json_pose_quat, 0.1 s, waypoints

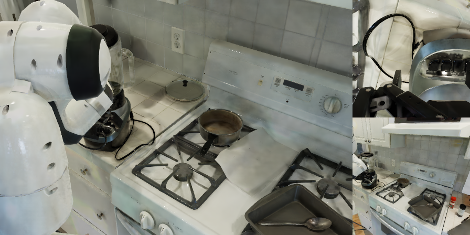R 306 512 112, 38 26 -89, -61 79 -4, 85. Camera 6 -371 827, 44 67 -60, 84 -55 0
{"arm": {"position": [0.306, 0.512, 0.112], "rotation": [0.229, -0.320, 0.917, 0.061], "gripper": 0.085}}

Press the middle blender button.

{"arm": {"position": [0.308, 0.504, 0.103], "rotation": [0.227, -0.321, 0.918, 0.055]}}
